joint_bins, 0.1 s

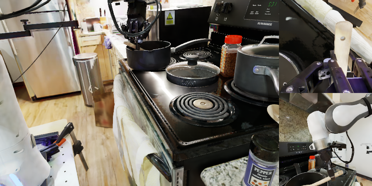R joints 17 5 9 -111 -7 97 0, 452 189 181, -26 -24 -94, -50 86 -8, 24. Camera 161 -477 333, 36 82 -44, 90 -44 -7

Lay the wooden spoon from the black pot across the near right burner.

127 114 127 116 132 138 125 0
